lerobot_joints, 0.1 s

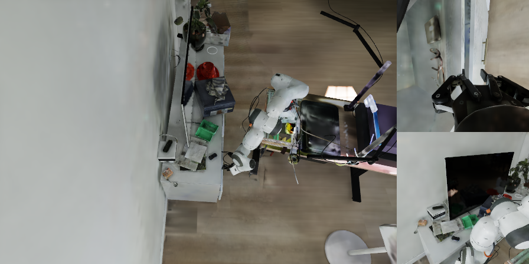R joints 72 82 -11 -89 -86 157 58, 294 420 307, 53 -9 -84, -84 -16 -51, 50. Camera 308 1256 2320, 13 -49 -87, -97 -25 0
{"j1.pos": 71.7, "j2.pos": 81.8, "j3.pos": -10.8, "j4.pos": -88.7, "j5.pos": -85.6, "j6.pos": 157.0, "j7.pos": 58.0, "grip.pos": 57}

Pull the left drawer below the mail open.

{"j1.pos": 71.3, "j2.pos": 85.9, "j3.pos": -11.1, "j4.pos": -84.9, "j5.pos": -86.4, "j6.pos": 158.0, "j7.pos": 59.1, "grip.pos": 57}
